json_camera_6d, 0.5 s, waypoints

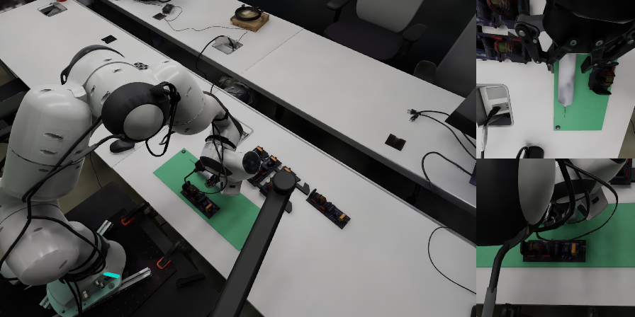R -100 75 1087, -41 18 89, -66 62 -43, 67. Camera 977, 0 -57 -82
{"arm": {"position": [-0.100, 0.075, 1.087], "rotation": [0.627, 0.767, 0.137, -0.660, 0.616, -0.430], "gripper": 0.067}}

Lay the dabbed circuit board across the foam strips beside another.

{"arm": {"position": [-0.141, 0.073, 1.033], "rotation": [0.701, 0.705, -0.111, -0.674, 0.603, -0.427], "gripper": 0.070}}
